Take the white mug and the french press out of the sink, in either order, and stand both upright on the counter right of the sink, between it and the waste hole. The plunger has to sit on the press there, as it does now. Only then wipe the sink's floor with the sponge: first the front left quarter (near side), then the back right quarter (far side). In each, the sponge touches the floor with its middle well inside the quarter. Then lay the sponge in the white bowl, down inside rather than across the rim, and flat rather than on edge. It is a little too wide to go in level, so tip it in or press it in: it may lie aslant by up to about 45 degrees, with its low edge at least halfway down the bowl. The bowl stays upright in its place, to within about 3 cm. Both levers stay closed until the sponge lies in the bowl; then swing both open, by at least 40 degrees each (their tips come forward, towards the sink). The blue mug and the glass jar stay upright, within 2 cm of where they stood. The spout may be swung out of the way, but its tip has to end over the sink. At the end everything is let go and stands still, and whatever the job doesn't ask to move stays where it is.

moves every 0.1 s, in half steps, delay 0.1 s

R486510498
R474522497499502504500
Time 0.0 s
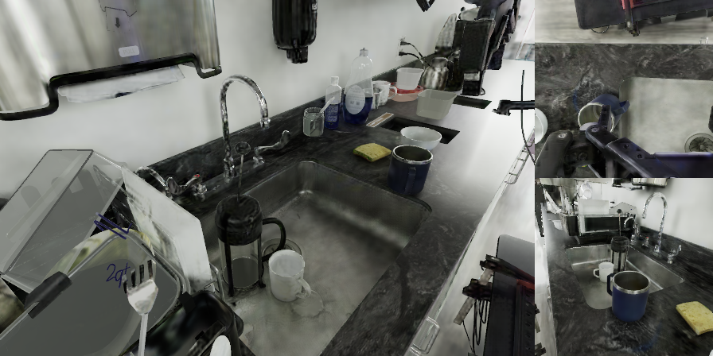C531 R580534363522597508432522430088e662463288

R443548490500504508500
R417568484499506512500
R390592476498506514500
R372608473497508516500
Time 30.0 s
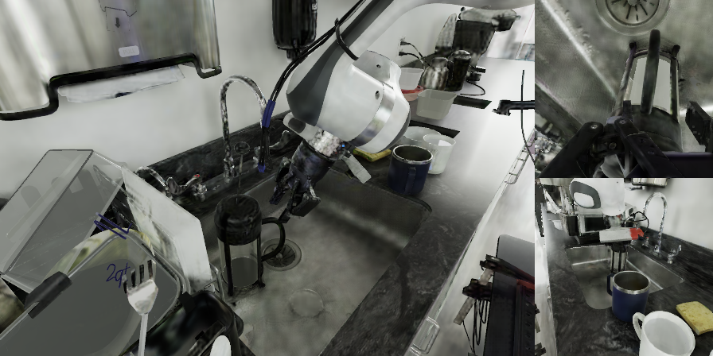C531 R500604375451587497532515406049e597472323

R453562511
R453550511
R455546510
R468534509
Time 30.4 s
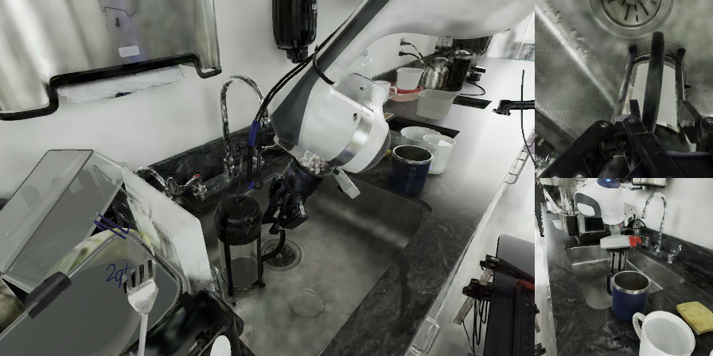C531 R496611374451587498530515406042e590477325

R476526510
R485518510
R489514509
R491512508
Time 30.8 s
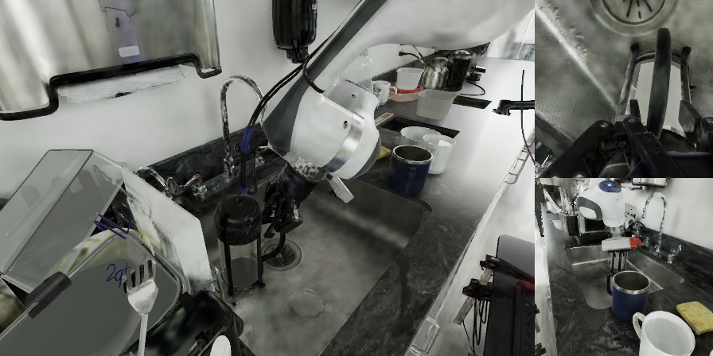C531 R493613374451587498530515406042e588479326

R491514508
R492514506
R494512505
R494506500501500498460
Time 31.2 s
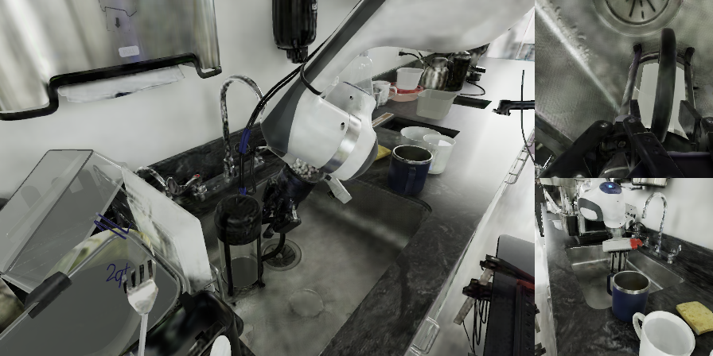C531 R493615375451587499530516406042e587480326

R492502498500500500460
R492498498500500500461
R495496496500500500471
R496494499500500500482
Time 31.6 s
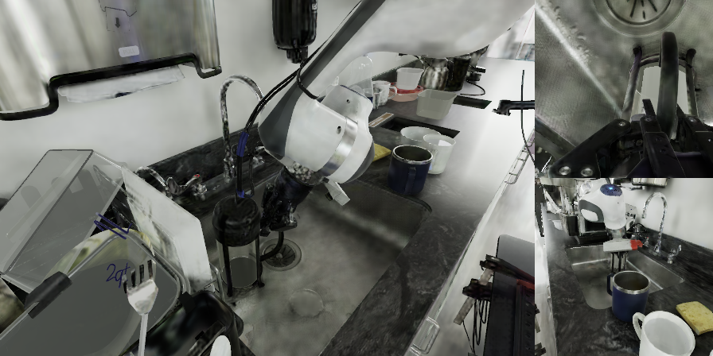C531 R492616375451587499530516406016e586481327

R499496498500500500486
R499482498500500500486
R499468498500500500486
R499450498
R499432498
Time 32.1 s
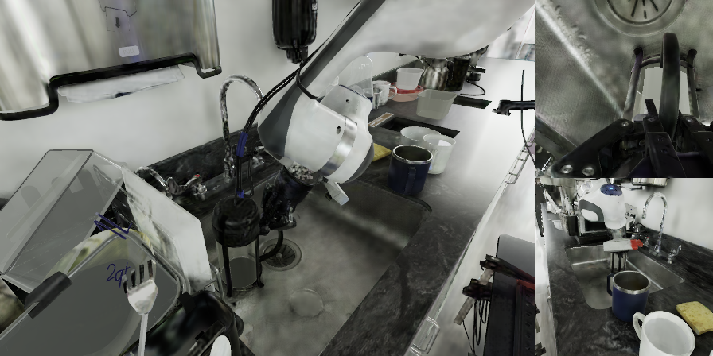C531 R492616376452587499531516406014e586481327

R501426496
R502422492
R506436487
R511450482
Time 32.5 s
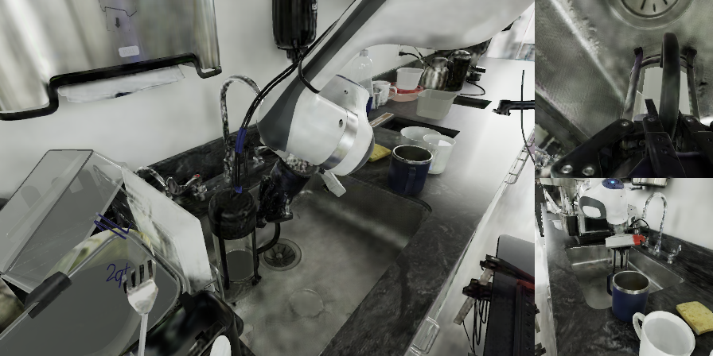C531 R490611377451587500531518407014e587480326

R516460482494502498490
R518466482494502498490
R516466482494502500490
R511466482494500500490
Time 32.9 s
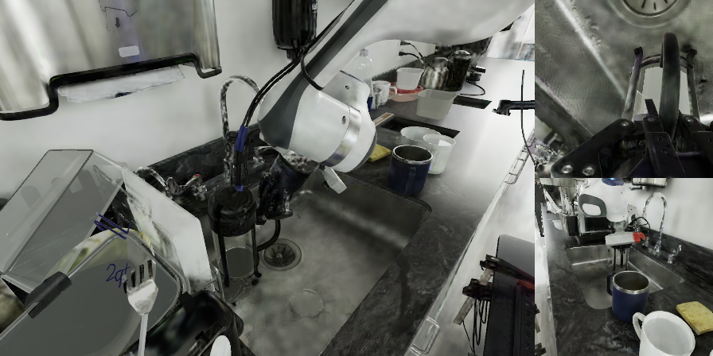C531 R490609377452588501531517406014e589478325

R506470487
R502476492
R501488498
hold
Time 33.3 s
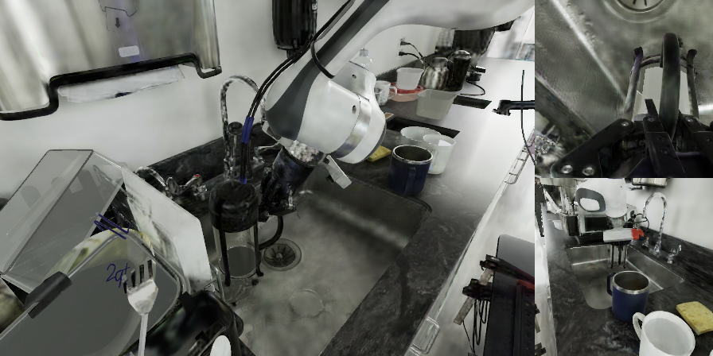C531 R492605375452588498531515406014e592475324

R497506503
R497508503
R494508505
R494506505
R494506505
R494506505
R494506505
R493504504
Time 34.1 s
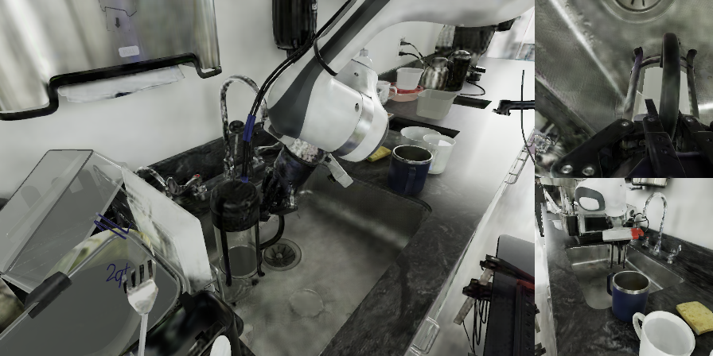C531 R492605375452588498531515406014e592475323

R493502504
R493500504
R493500504
R495500503
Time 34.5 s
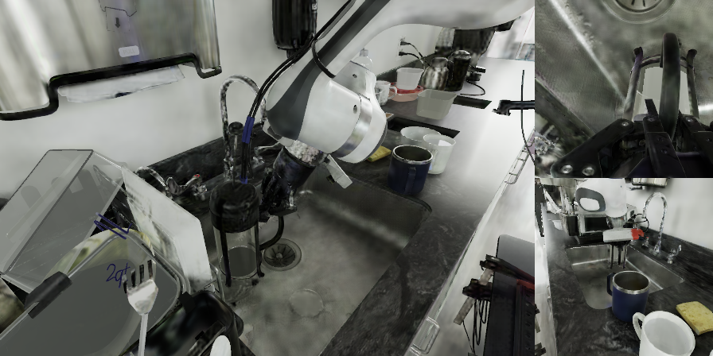C531 R492605375452588498531515406014e592475324

hold
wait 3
R517492507500504500490
R532484513500508500490
R558472521502512501490
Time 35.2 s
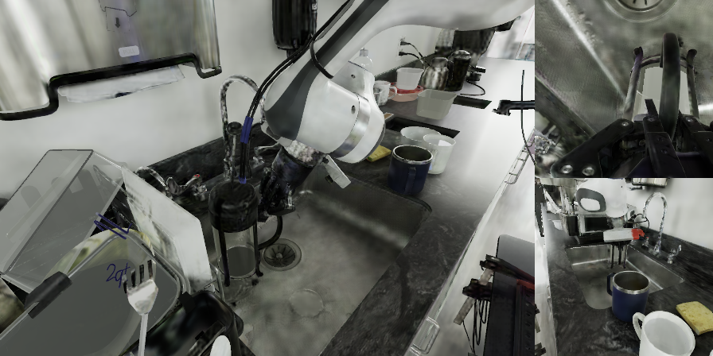C531 R491605375452588498531515406014e592475324

R582460526502516501490
R593452523499516502490
R601444519499516502490
R604440516498516501490
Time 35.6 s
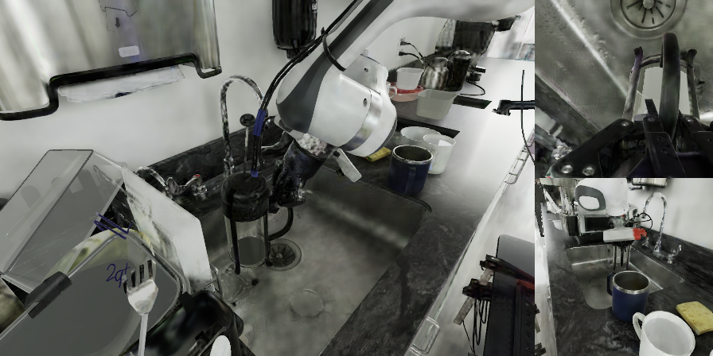C531 R499603381452588503524516404014e595473324

R606438514499518502490
R586450504499512502490
R586452504499512502490
R590452507500514500490
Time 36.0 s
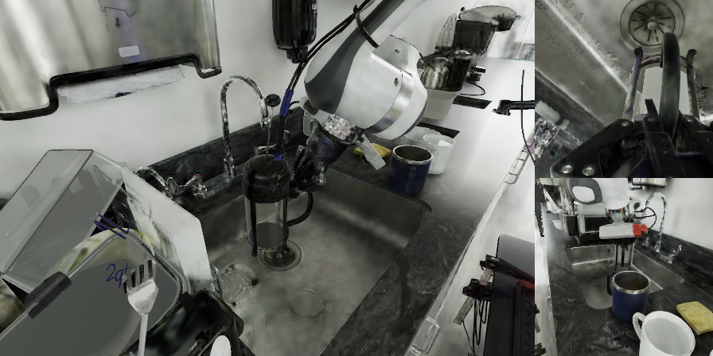C531 R510596386452588506516516403014e604467323

R597448516500518500490
R581454509499514502490
R580452513499516502490
R582448518499520502490
